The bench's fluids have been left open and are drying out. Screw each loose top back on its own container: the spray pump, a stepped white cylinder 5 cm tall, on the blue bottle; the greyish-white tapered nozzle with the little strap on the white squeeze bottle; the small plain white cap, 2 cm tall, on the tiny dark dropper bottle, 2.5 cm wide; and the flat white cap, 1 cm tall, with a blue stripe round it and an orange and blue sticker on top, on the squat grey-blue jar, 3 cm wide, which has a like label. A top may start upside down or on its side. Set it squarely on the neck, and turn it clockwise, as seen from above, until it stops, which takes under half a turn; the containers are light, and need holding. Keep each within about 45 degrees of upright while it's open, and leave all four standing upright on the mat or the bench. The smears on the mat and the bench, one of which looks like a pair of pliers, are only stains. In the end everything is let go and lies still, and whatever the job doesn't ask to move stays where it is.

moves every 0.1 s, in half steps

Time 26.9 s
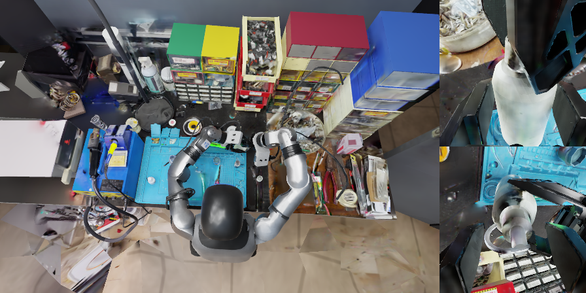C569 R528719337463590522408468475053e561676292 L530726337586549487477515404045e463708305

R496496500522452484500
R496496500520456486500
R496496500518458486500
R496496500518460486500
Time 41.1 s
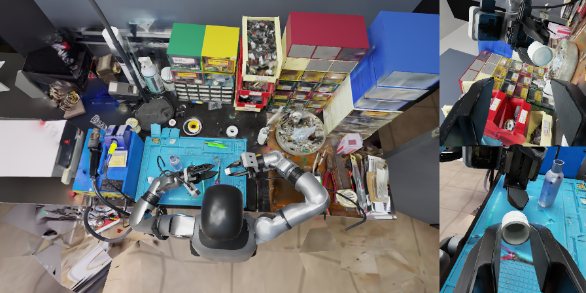C569 R507709305406530482481501598022e575679279 L498706305596482519521597485050e428722263

R470484499473508529490e500522516 L488520481532498506500e514536479
R484490500488504515490e503516508 L496518496511498505500
R490488499497500508490 L498516500
R492488499 L498510504
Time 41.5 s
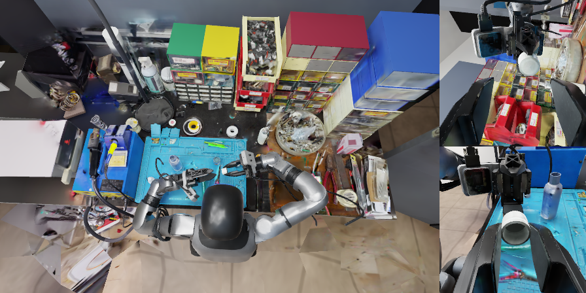C569 R504708305404520482483508598022e575681281 L497707303597481517520598495050e430726261

R496492500 L498510504
R496494500 L498508504
R496496500 L498508504
R496496500 L498506504
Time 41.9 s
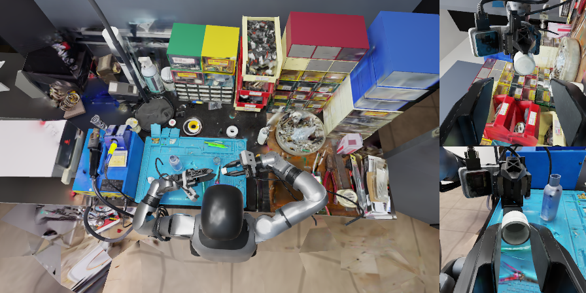C569 R504708305404519482483508598022e575681281 L497708303597482518519598494050e430726261

L498504502
hold
hold
hold
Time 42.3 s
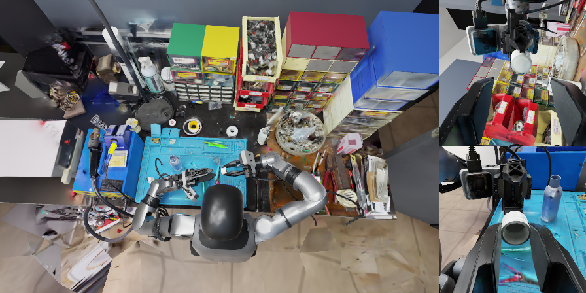C569 R504707305404519482483508598022e575681281 L497708303597482518519598494050e430726261

hold
R502480498 L514492504497504494500
R506460499 L526484505491508489500
R548446481482512502490 L562478485471522493500
R588444468463524504490 L589474460450534500500
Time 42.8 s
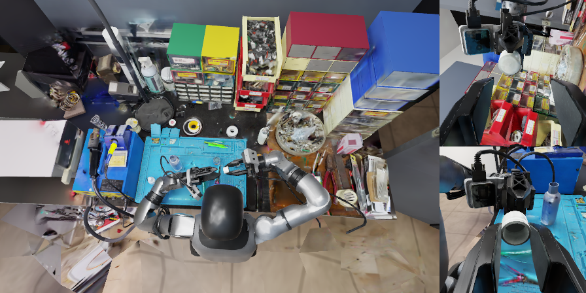C569 R508700304403518485487511599022e577679275 L503705303597481512521597485050e430726266

R604482455449530506490 L588482452445534510500
R592524448443526508490 L571492458446526514500
R555540462453518507490 L543504475462516514500
R525532475465514506490 L528504483475510511500
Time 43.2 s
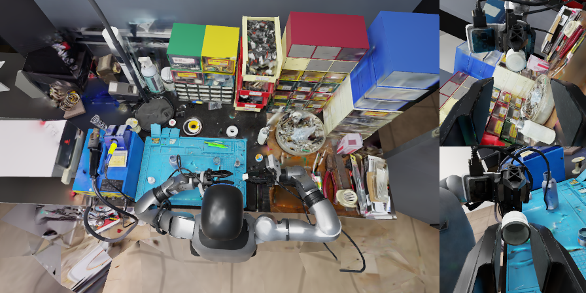C569 R522701297401511497502537593022e582682257 L514703296599489502511591459050e431723274

R504520486479506504490 L513504493487504507500
R504510496488506503490 L506502497494502503500
R502506500494502501490 L502500498
R504504500
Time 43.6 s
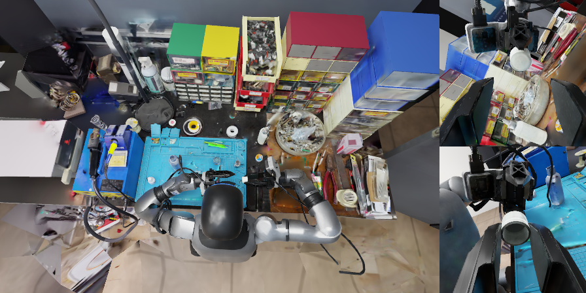C569 R522702296400510498502542591022e582683256 L515703296600491502509589455050e431722275

R504504500
R504504500
R504504500
hold
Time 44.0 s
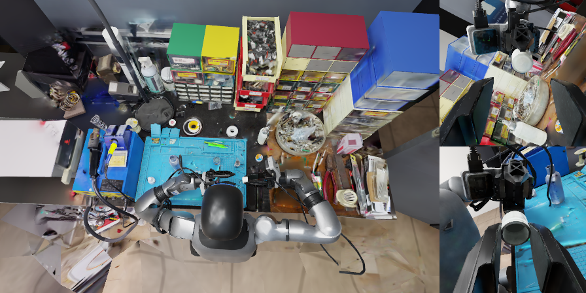C569 R522703296400509498502543590022e582683256 L515703296600491501508589455050e431722275

hold
hold
hold
L508500499
L516498498
